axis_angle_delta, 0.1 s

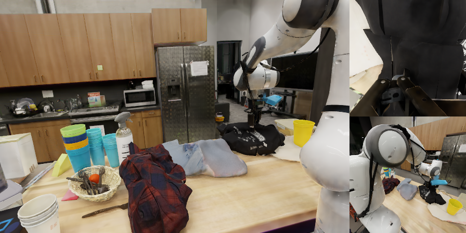R 508 -166 103, 1 0 -100, -56 83 0, 61. Camera -210 433 418, 94 -23 -25, -25 -96 -7

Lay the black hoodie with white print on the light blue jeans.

position: -0.2 0.2 2.6; rotation: 0.37 0.78 -0.50 0.3; gripper: 2.1
